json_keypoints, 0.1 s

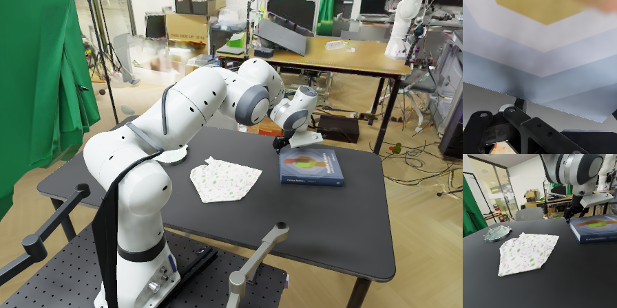R 767 -190 23, 24 19 -95, -64 77 -1, 87. Camera -403 -414 778, 77 32 -55, 39 -92 0
{"arm": {"points": [738.7, -212.5, 137.1, 801.7, -230.5, 23.3, 733.2, -148.6, 22.4]}}

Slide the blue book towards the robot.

{"arm": {"points": [706.2, -229.2, 137.2, 756.3, -257.8, 19.2, 690.7, -173.5, 19.3]}}
